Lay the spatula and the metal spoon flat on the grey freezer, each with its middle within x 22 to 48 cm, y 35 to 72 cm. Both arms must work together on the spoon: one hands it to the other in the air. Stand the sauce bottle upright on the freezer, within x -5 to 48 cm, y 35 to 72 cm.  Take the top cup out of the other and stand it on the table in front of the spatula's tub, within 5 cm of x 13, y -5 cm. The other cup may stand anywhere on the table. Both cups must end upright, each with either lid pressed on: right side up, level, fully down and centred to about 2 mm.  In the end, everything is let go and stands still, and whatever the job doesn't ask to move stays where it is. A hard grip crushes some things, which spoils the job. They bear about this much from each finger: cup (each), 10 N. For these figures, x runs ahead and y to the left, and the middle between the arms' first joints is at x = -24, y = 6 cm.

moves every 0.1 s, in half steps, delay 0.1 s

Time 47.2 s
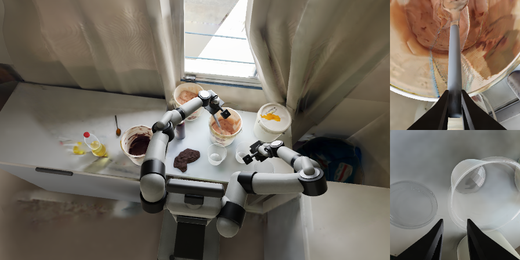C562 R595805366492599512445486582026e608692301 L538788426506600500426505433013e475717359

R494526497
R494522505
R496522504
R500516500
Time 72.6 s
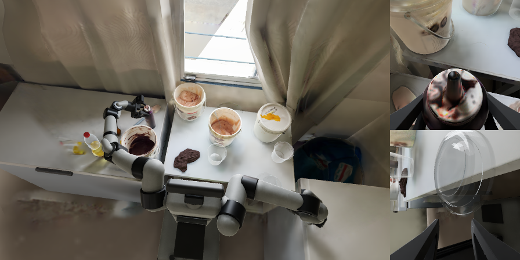C562 R631828314441548565550585483035e616725286 L442792431581558509512500401053e422736342

R504508500494534521500 L498504502
R508512499498532522500 L498504502
R507512493500528522500 L498504502
R503514494500520518500 L498504502
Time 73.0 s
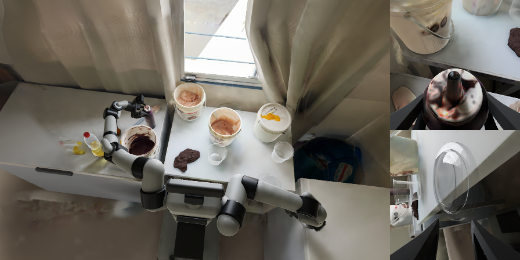C562 R633830313451542576533590471035e616728285 L442792431581558509512500401053e422736342

R504510502504514516500 L498504502
R510506503505514514500 L498504502
R508510499505514514500 L498504502
R506512497506514515500 L498504502
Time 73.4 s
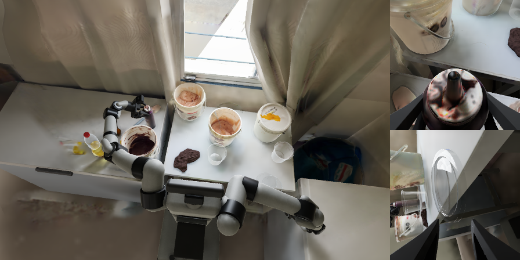C562 R634832313454536581522593471035e615734283 L442792431581558509512500401053e422736342

R506508499503512514500 L498504502e505496506
R500504500501506508500 L498504502e505496506
L498504504
R500498504 L498504502
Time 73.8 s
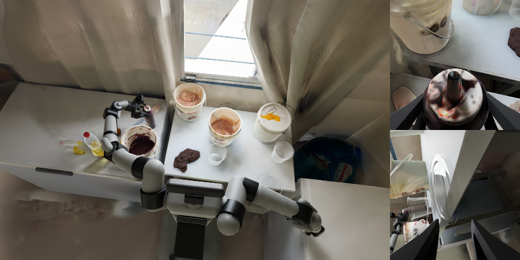C562 R635834312456533584516594471035e615738281 L442792431581558509512500401053e423735343

R500498504 L498504502
L498504502
L498504502
L498504502
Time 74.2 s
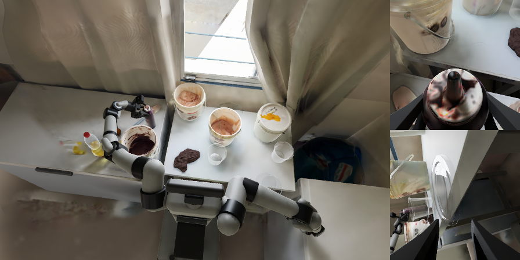C562 R635833313456533584515595471035e615738281 L442792431581558509512500401053e423735343

L498504502
L498504502
L498504502
L498504502
L498504502
L498504502
R492506515 L498504502502498498534
R483510530 L498504502502498498534
R480514536 L500502504502498498523
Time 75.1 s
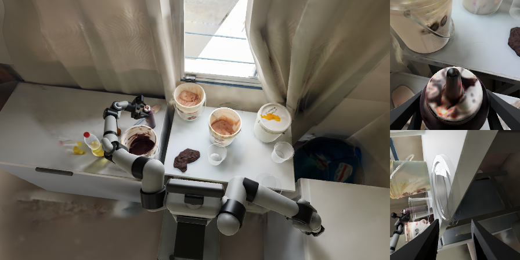C562 R634834314456533584515594471035e615739281 L442794430581558509513498401081e423736343

R484510538 L501488508506500499505
R487510533 L479466506
R487508533 L456448501
R492506523502502498470 L443436496
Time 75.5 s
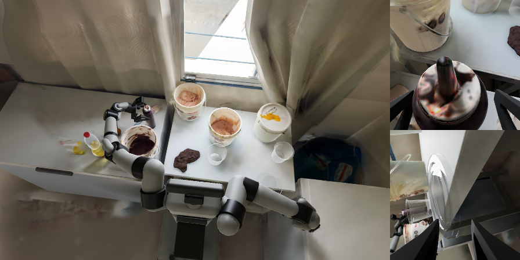C562 R630836319456533584514595471035e615739281 L440793429581558508511498401084e422735342

R499502514502502498470 L437430494
R501502506500500498484 L461454496
R500502504 L473452491
R500502504 L476442480
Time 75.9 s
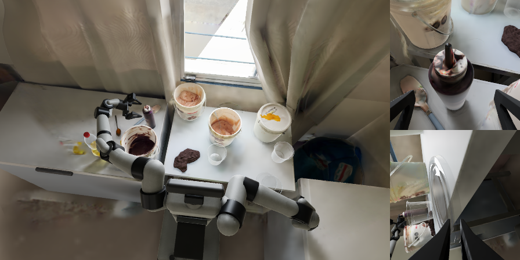C562 R630836321456531584514595472011e615739282 L432783428581558510512500401084e419730340

R500504502 L472438479
R500504502 L472442485
R500504502 L483452488
R500504502 L491462489
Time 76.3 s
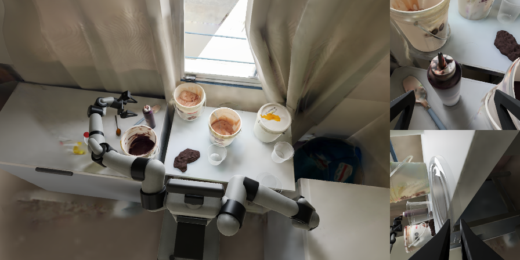C562 R630836321456531584514595472011e615739282 L428773424581558510512500401084e414724335

R500504500 L491468491
R500504500 L493472495
R500504498 L493476495
R498504498 L496478496
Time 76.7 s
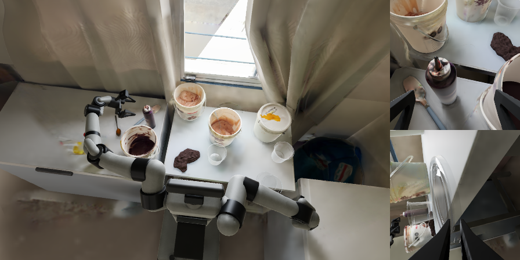C562 R631836321456531584514595472011e615739282 L427769422581558510512500401084e412721333

R498504498 L496478496
R498506498 L496476496
R500504498 L496478496
R500504498 L496484498
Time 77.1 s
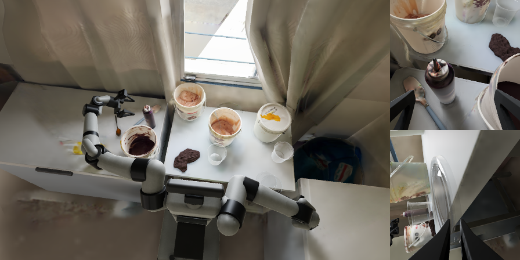C562 R630836322456531584514595472010e615739282 L426767421581558510512500401084e411720331

R500504498 L500490500
R500504498 L502492500
R500506498 L500492502
R500504498 L498490502
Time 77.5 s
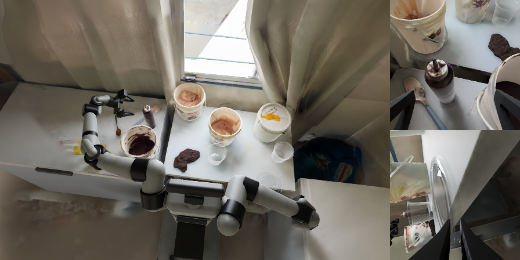C562 R630836322456531584514595472010e615739282 L426766421581558510512500401084e411719331

R500504498 L500492502
R500504498 L500494500
R500504496 L498496500
R500504496
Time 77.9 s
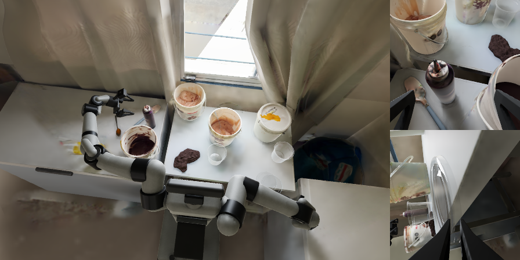C562 R631836322456531584515595472010e615738282 L426766421581558510513500401084e411719331

R500504496
R500504496
R500504498
R500504498
R500478498
R500454498
R500436496
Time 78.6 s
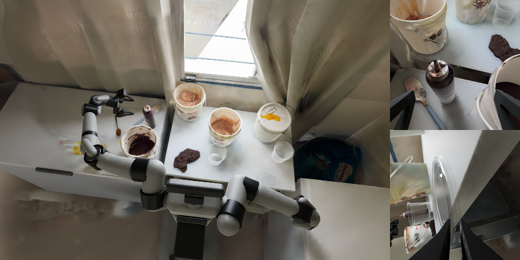C562 R629834321456533584513594470010e615734283 L426766421581558510513500401084e411719331

R507426505504496498491
R488432517504484498492
R472440523504472496500
R457448529503464494500
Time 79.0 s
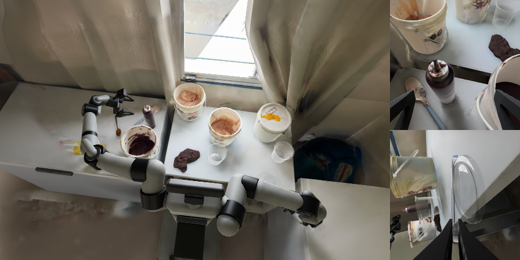C562 R626822323449534579518594472006e616722287 L426766421581558510513500401084e411719331

R455452529501462492500
R453452531501462494500
R455450535503460494506
R453452533503464494500e494456501
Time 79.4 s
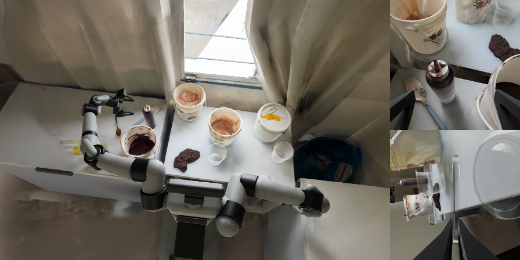C562 R615815328431537562530593478006e615713290 L426766421581558510513500401084e411719331

R453456531502468496500e494460499
R445456536504474500500
R440458538504476504500
R453464527502480502500
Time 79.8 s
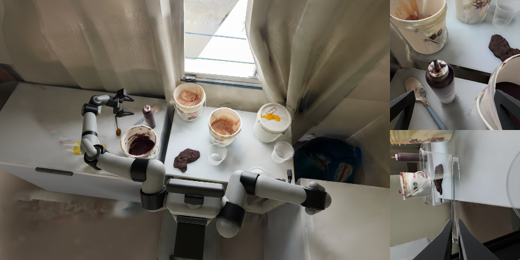C562 R604808334421538548535592485006e614707290 L426766421581558510513500401084e411719331

R455464533506488503500
R447466532507494505500
R451470529505496508500
R453472531507504509500
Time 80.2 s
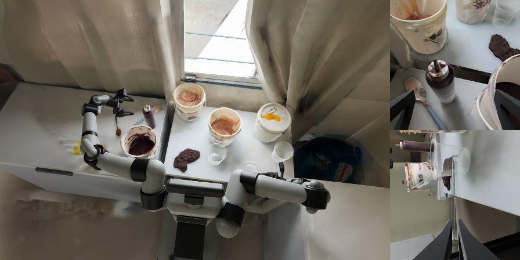C562 R594803340417534543534594491006e613703290 L426766421581558510513500401084e411719331

R447474534509512513500
R436472539510514517500
R459480526507508511500
R457480529509508511500
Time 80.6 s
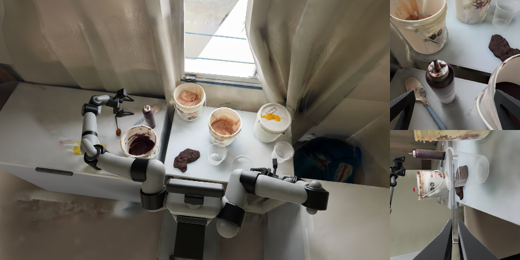C562 R584799347418526550526596493006e613703289 L426766421581558510513500401084e411719331

R449478533509514513500
R434474539512514517500
R455480529509510513500
R457486529505506510500
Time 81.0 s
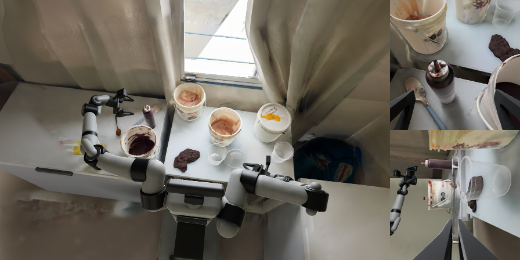C562 R574796353421517558518598497006e613705289 L426766421581558510513500401084e411719331

R447488536503506510500
R451484531505504512500
R453494533503496506500
R454504539498490502500
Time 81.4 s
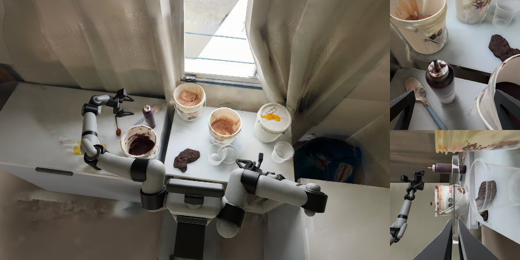C562 R566796359421515560516599496006e615710289 L426766421581558510513500401084e411719331

R455500535498490504500
R462506524496490504500
R470510523494488501500
R474508523496490500500
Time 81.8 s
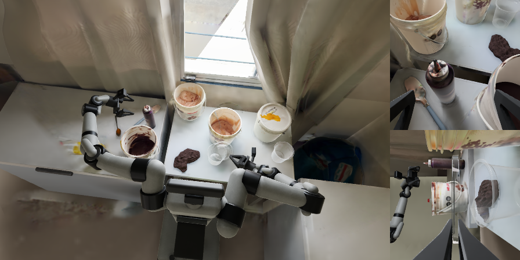C562 R557797365417516553516599495006e616718289 L426766421581558510513500401084e411719331

R478506516496492500500
R483504514496492500500
R487502511498492502500
R495500509
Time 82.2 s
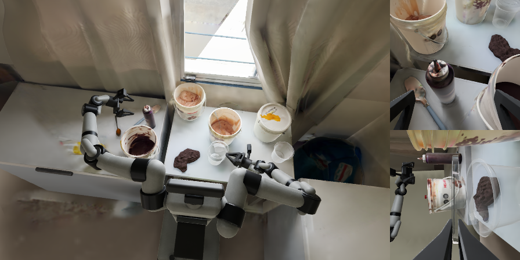C562 R553800368414518547517598492006e616724290 L426766421581558510513500401084e411719331

R495500509500496500500
R493500509
R491498511500496500500
R491500509498494500500
